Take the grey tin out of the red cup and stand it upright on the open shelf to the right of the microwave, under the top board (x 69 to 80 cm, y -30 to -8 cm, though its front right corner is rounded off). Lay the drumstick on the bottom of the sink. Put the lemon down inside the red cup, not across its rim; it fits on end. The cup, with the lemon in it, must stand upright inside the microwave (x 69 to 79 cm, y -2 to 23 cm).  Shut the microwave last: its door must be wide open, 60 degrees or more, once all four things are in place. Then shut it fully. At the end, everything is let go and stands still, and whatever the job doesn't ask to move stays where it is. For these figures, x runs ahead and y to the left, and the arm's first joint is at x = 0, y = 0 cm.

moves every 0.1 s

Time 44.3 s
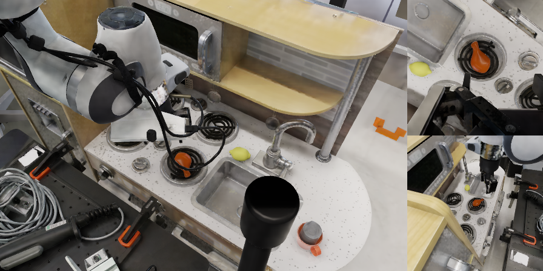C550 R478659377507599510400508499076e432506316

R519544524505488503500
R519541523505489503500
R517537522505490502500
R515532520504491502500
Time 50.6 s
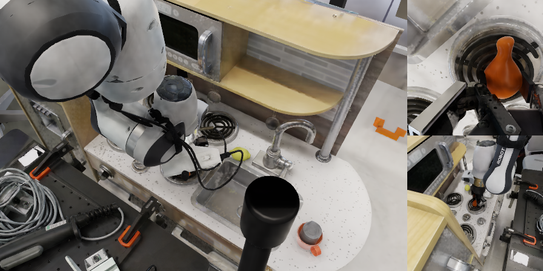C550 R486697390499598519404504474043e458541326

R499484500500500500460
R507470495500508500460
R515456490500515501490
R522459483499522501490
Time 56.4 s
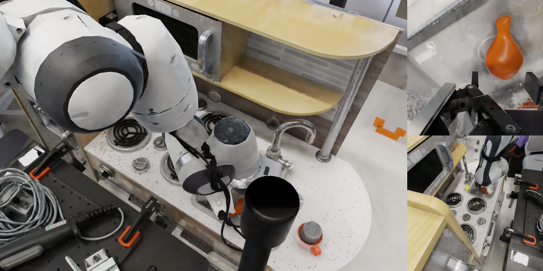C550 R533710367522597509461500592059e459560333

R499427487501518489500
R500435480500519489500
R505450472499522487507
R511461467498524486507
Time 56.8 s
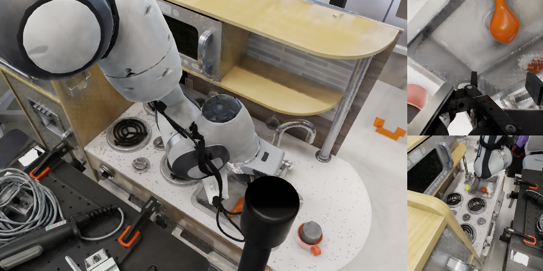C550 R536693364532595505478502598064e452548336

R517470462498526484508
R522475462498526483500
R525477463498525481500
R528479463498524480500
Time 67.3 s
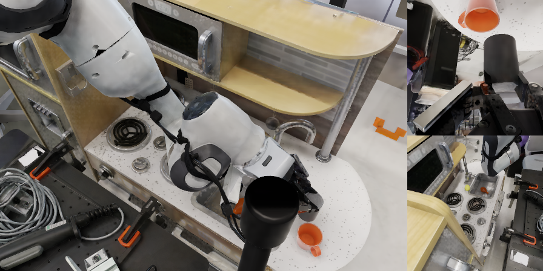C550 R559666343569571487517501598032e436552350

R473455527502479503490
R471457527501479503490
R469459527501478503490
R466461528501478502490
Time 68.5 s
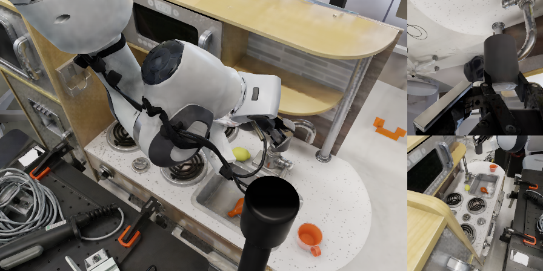C550 R541634368562573530455502589032e439514322

R459470527502475500490
R460472529502476500490
R462472531502476500490
R473480537502479500490
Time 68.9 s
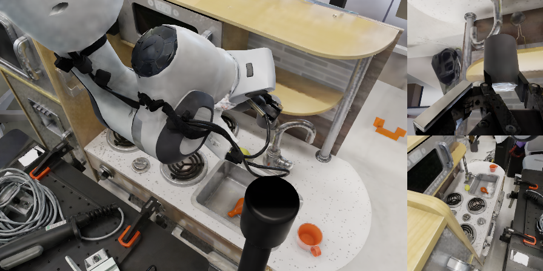C550 R533625377554571544435502576032e439508311

R483487542502482501490
R492494542501486502490
R505503543501491503490
R514510540502495503490
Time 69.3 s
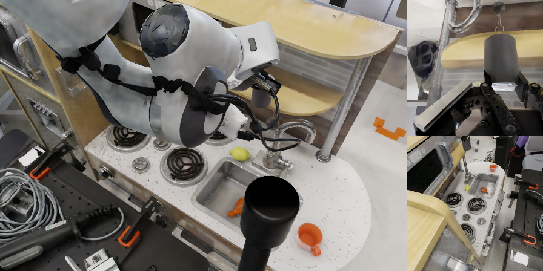C550 R532621387548571551425503566032e442508307

R517516537502498503490
R516520533502498503490
R510519526502499503490
R507518523502499503490
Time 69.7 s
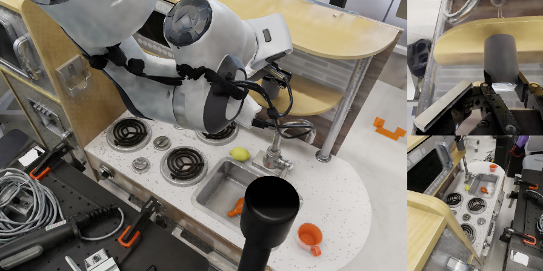C550 R538623393547571551424503565032e446512309

R504518520502499503490
R502517518502499503490
R501517517502499503490
R500516516502500503490
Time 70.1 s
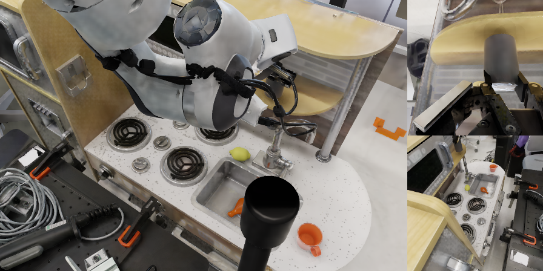C550 R540625396547571552424503565032e449515310

R500516516502500503490
R499516516502500503490
R498516516502499503490
R496514514502499503490
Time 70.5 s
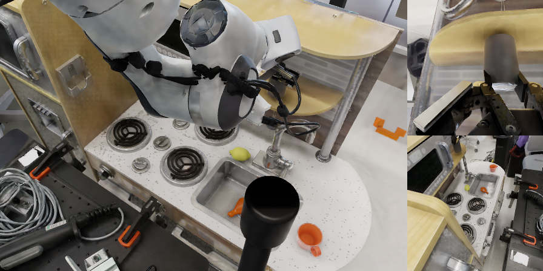C550 R542626398547571552424503565032e450517311

R495513512502499503490
R494511510502500503490
R493511509502500503490
R492510508502500503490
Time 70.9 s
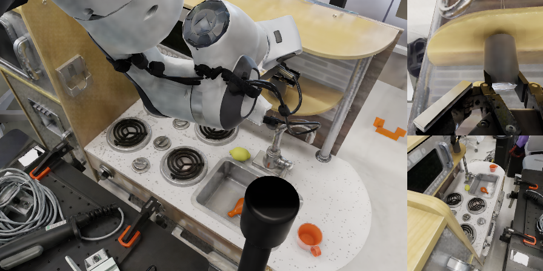C550 R542627399547571552424502565032e451518311

R492510508502500503490
R493509508
R495506506
R498503504
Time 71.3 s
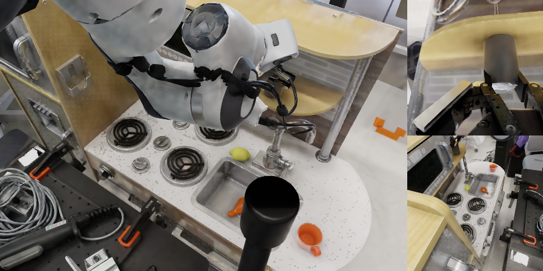C550 R541629400545572553424500565032e452519312

R499501502
R499501501
R498502500
R498501500
R498501500
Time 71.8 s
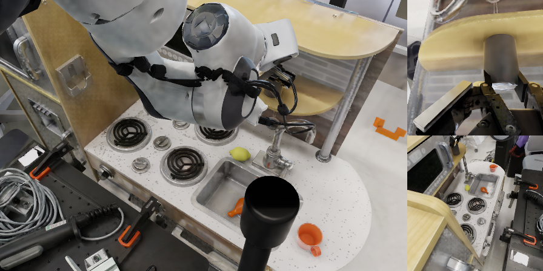C550 R541629401545572553424500565032e452519312

R498501500500499500539
R499501500500499500539
R499501499500499500539
R500500499500500499530
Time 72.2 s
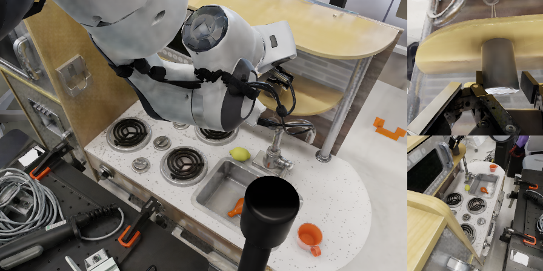C550 R540630401545572553424499565055e452520312

R502496498500500499521
R503495498500500499512
R493489488
R484483478
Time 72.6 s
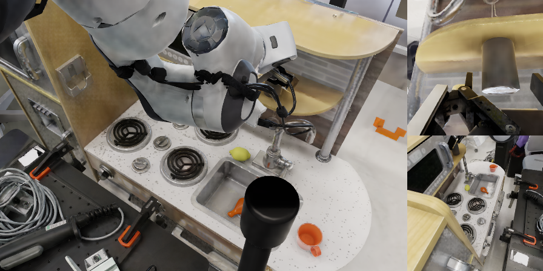C550 R540629401545571554424499565071e452519312

R482484478
R472482471497501501500
R464480468496501501500
R460478467496502502500
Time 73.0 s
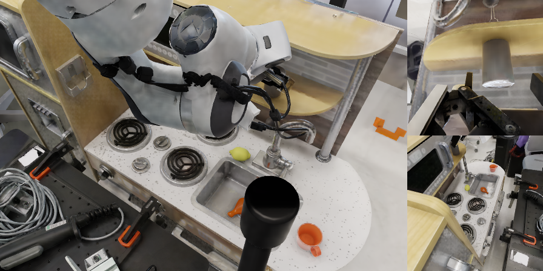C550 R535626395545571554424499565071e448514309

R452479471493503504500
R446480476490505506500
R445483481489507508500
R442485488487508510495
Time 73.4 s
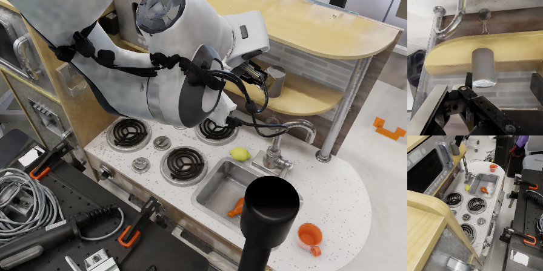C550 R524621391543577548425501567071e438505306

R441486492486508512495
R444488494486508512500
R444489499486504512500
R445491501486500513500
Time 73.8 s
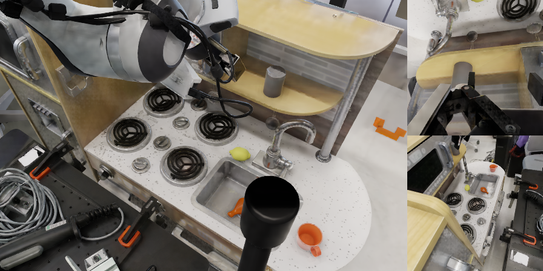C550 R509618393537586535429502570066e427498304

R448493503487496513500
R451494505487491513500
R454495508488488512500
R468496505491490509500
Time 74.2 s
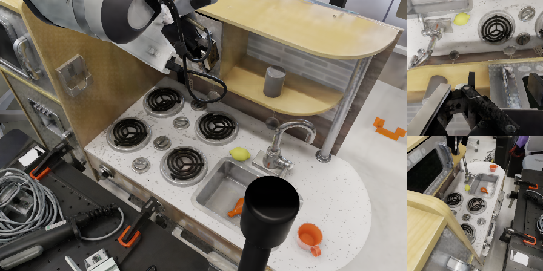C550 R496617397524593527423501564066e422496302

R485497512493492507500
R498499514495494506500
R505501517496495506500
R508504518497497506500
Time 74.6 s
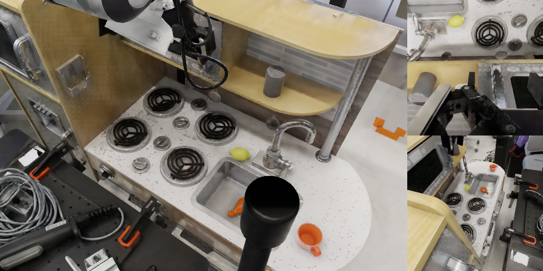C550 R495615400521595524420502560066e422496303

R508506517498498505500
R506506515498499504500
R504505513498498504500
R503504512498498503500
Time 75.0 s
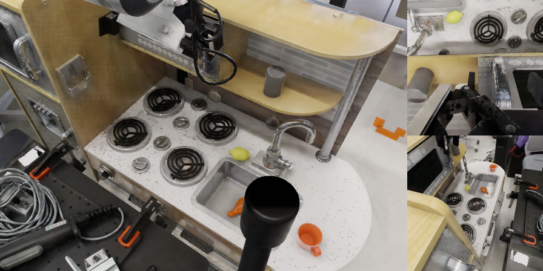C550 R498616404519595524420500560066e426499305

R502503511498498502500
R502503511498498502500
R501503509498498502500
R500503506497499502500
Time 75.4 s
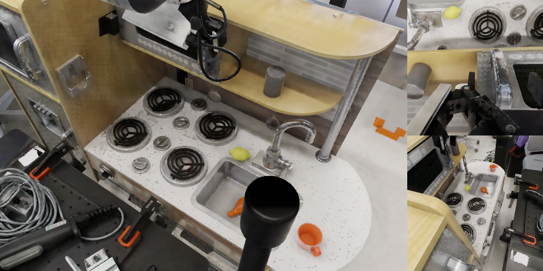C550 R499616407518595525420499559066e428500307

R499503504497499502500
R497503502497499502500
R497503501497499501500
R496503501497499501500
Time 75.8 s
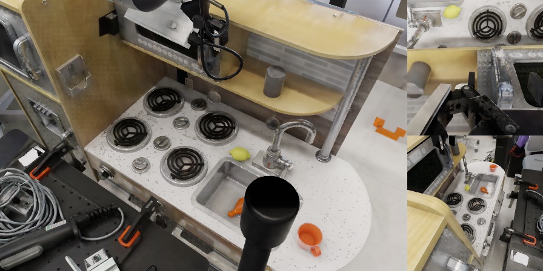C550 R500616407518595525419499559066e429500307

R496503500497499501500
R497502501
hold
hold
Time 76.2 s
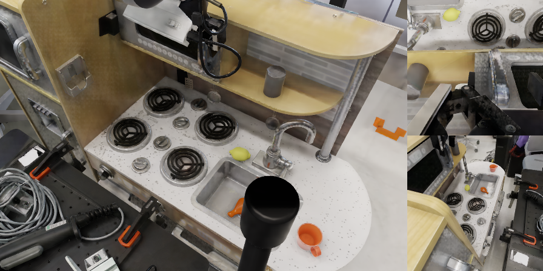C550 R499617407517596523419500558066e429501308

hold
hold
hold
hold
hold
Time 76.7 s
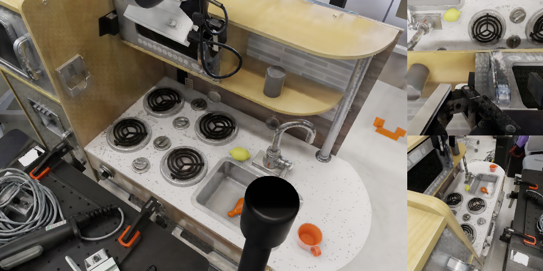C550 R499617407517596522419500559066e429501308

R499500500500500500460
R499500500500500500460
R499500500500500500460
R500500500500500500460
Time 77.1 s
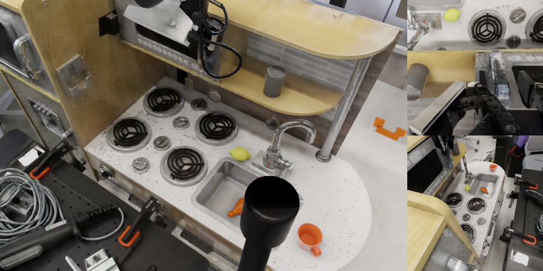C550 R499617407517596522419500559038e429501308

R500500499500500500460
R500500499501500500466
R500500499501500500476
R499500500501500500479
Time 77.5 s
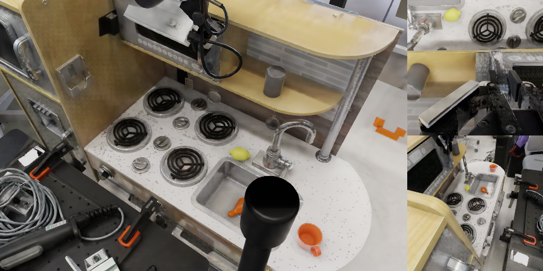C550 R499617407517596522419500559020e429500308

R488500490501504500479
R476500480501508500479
R467500473500511500490
R457500467501514500490
R451500464501514500490
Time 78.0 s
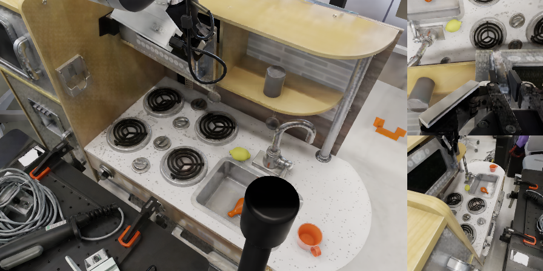C550 R494617402518596520426500567020e424498305

R449500465501513499490
R445500467501512499490
R443500469500512499490
R443500471501511499490
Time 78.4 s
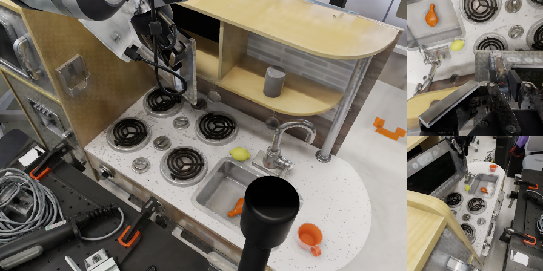C550 R483617393520596517436500577020e414493301

R441500475501511498490
R440500478501511498490
R441500481501510498490
R439500484501510498490
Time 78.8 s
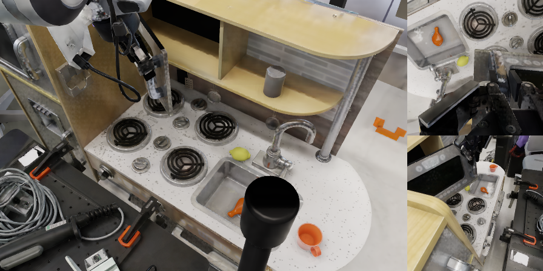C550 R470617387523596514448500585020e404491296

R437500487501509499490
R438500489501509499490
R437500493501509499490
R437500497501510499490
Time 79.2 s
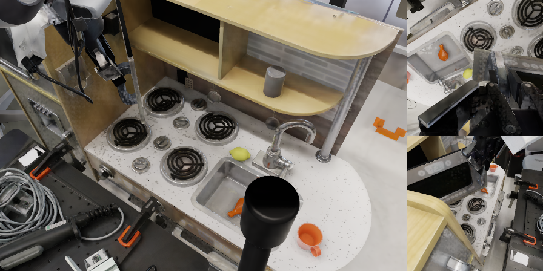C550 R456617383525596510459501591021e395490291

R439500499501509499490
R440499503502509499490
R444499506502509500490
R450499507503508500490
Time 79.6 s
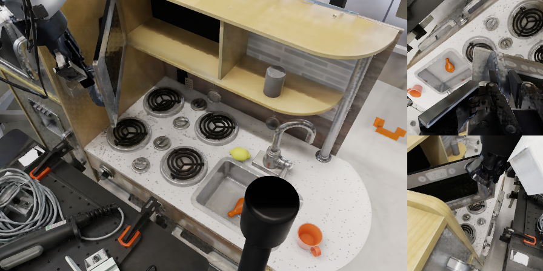C550 R441617383527596506470503595021e388490288

R457499508503506500490
R470499507503503501490
R474499507503503501490
R477499506503502501490
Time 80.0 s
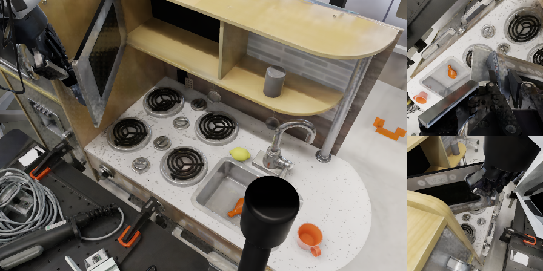C550 R434617384528596505476502597021e385490287

R477499507502502501490
R478499507502502501490
R479499506
R480499506502501501490
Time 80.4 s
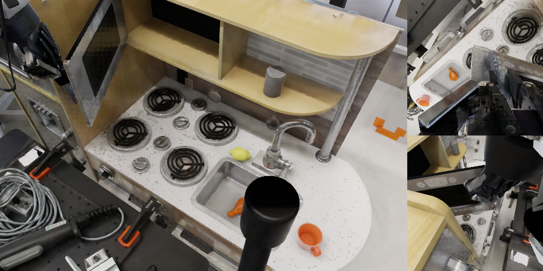C550 R430617384529596505479501598021e384490287

R480499506501501501490
R480499506501501501490
R483499505
R486499504
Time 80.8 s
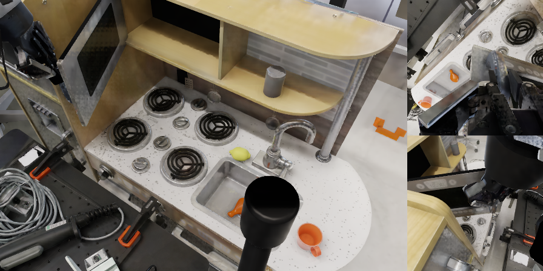C550 R428617385529596504482501598021e384490287

R488499504
R490499503
R491499503
R495499502
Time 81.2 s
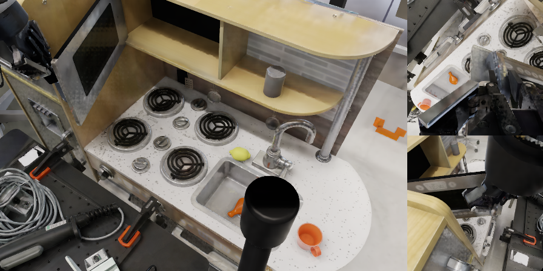C550 R425617386528596505482501598021e383490287

hold
R502499500
R504499499
R504499499
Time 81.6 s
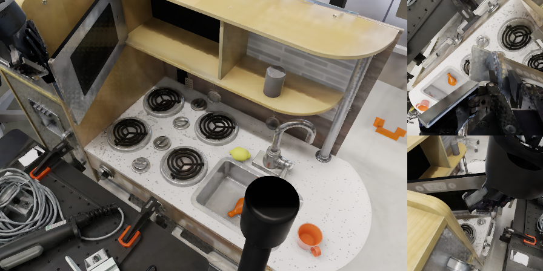C550 R424617386527596505480501598021e383490287

R504499499501500500520
R504499499501501500520
R504499499501501500520
R504500498500501500513
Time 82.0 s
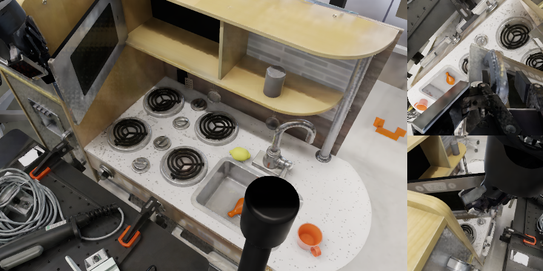C550 R424616387528596506480500598039e382490286

R501494497
R498488496
R496468496
R493450495
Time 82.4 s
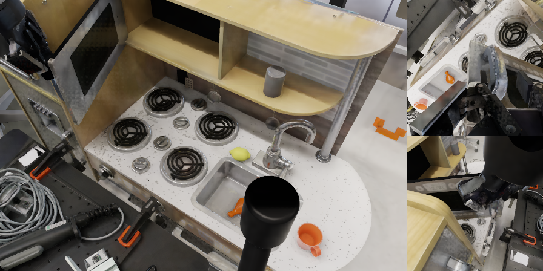C550 R425612387527596507480499598041e380491283

R497436494499501500500
R501430492500501501500
R514450484502502505511
R526473478503503509511
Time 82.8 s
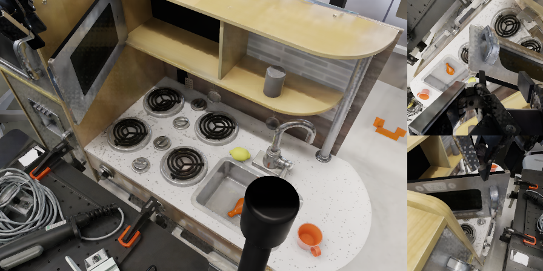C550 R427593386525596510481495598048e374492273

R532493475503503511509
R536511475503503512508
R536520477504504512508
R534524482504504510508
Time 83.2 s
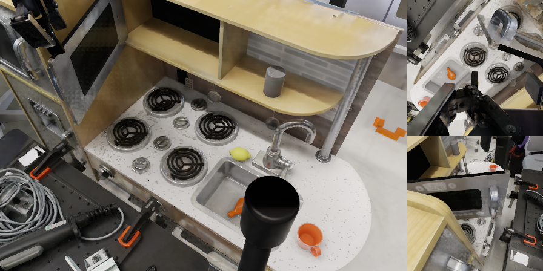C550 R439593379515598514485488598060e377492270

R534530488504504509500
R534535493503504508500
R534538497503504507500
R535541499502504506506
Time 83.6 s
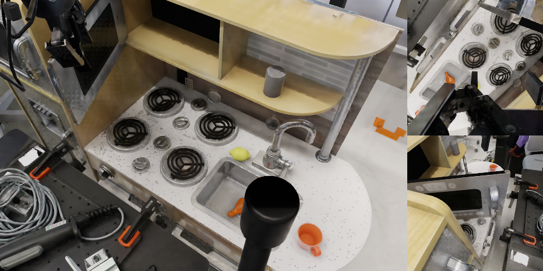C550 R449599377509598519489482598061e383490273

R535544501502505506506
R534543503502505506505
R534545504501504505500
R534545506501504505500
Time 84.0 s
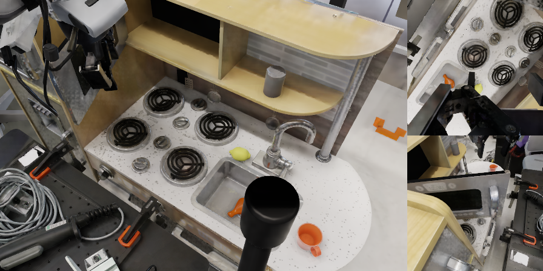C550 R459609377506597523493478597067e392489282

R534543508501504505500
R534544511501504505500
R535546512501504504500
R534546512501504504500
